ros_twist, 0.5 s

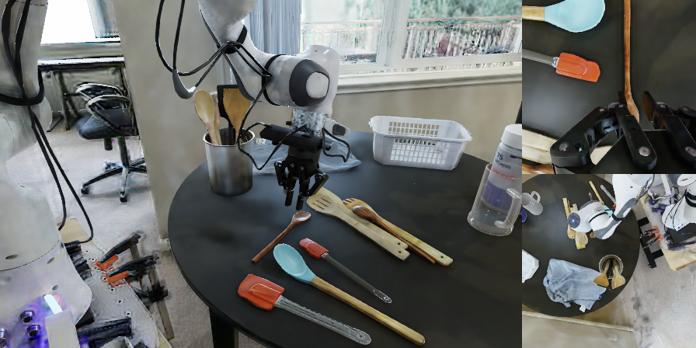R 508 -121 71, -28 -5 -96, -20 98 1, 26. Camera 10 -572 495, 59 67 -46, 74 -67 -2

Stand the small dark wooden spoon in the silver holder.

twist: {linear: {x: -0.017, y: -0.002, z: -0.054}, angular: {x: -0.01, y: 0.00, z: -0.01}}
gripper: {position: 0.027}
